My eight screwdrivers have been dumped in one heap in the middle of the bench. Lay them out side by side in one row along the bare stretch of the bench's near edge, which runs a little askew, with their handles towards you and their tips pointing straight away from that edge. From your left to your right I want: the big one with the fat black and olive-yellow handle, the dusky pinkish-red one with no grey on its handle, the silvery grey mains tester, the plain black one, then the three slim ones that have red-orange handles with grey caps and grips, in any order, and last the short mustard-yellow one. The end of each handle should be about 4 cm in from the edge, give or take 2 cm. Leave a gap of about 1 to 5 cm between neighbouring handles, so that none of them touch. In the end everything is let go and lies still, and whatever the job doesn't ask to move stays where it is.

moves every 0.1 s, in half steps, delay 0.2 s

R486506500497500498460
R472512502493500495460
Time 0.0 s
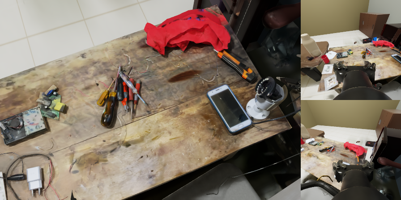C567 R583676350442561554569501573088e665620228 L448674270481558579597501523088e520626141

R432520503487500494460
R403530505482500490466e561514660
R376530506480498491477e588470768
R372550498474498482489e549460830
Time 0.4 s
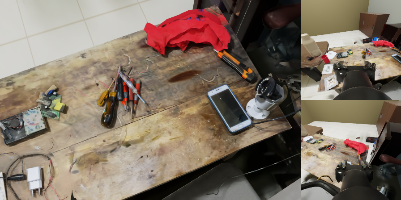C567 R575681351446567551571503571041e667625240 L448674270481558579597501523088e520626141

R367562497472498478500e471510819
R370566504471500475500e407538789
R369568513471500472500e362546755
R361568517471500472500e329544729
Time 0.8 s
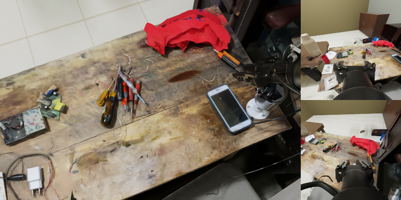C567 R550688351450578539571511569024e671625288 L448674270481558579597501523088e520626141

R350572522470500469500e298542703
R341570525472500470500e280536673
R343564529475502473500e281518634
R365556532479504478500
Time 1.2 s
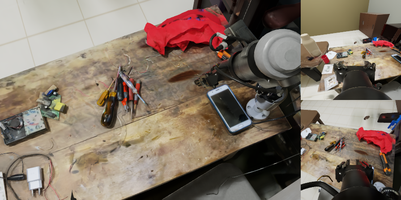C567 R526701350462590521574515566024e645634322 L448674270481558579597501523088e520626141

R395558524479506481500
R402554521480506483500e352462550
R435540520488504486500e395456538
R463524525497504490500
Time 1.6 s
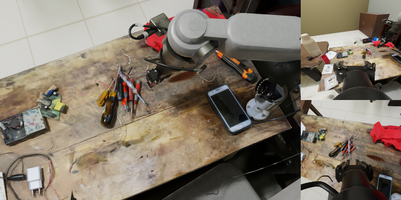C567 R498712352476597504577516562024e607636340 L448674270481558579597501523088e520626141

R486514510
R496504499e491490506
Re500488507
R502500504
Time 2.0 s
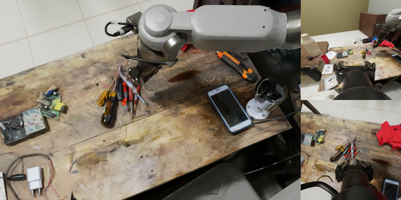C567 R490716354481598501579514560024e593631344 L448674270481558579597501523088e520626141

hold
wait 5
R493514507
R486526512
R478538517e465482507
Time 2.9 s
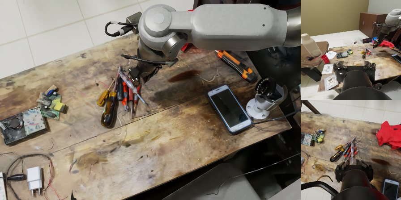C567 R490717355481598501579514560024e593630345 L448674270481558579597501523088e520626141

R475546522e455472512
R483542525
R490540515
R493532503
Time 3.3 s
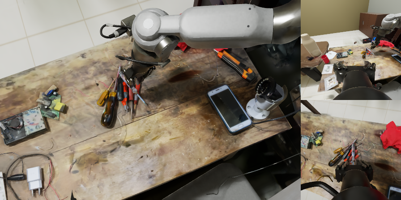C567 R485724358481598501579515560024e587627346 L448674270481558579597501523088e520626141

R495526497e479476509
R497516498e481464516
R499506504
R497502500500498500476
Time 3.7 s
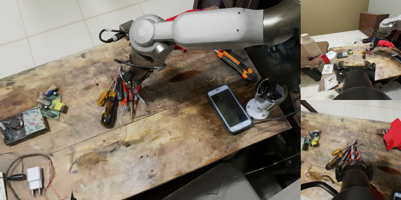C567 R484731359481598501579515559024e583626346 L448674270481558579597501523088e520626141

R495502497500498500476
R497500498500498500487
R498500496500498500488
R500500497500498500488
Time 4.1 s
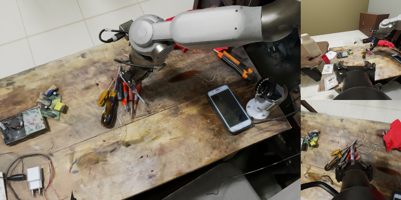C567 R484731360481598501579515560013e582624347 L448674270481558579597501523088e520626141

hold
R500492497
R500486497
R500468500e496458519
R502456501e500446524
R500446507
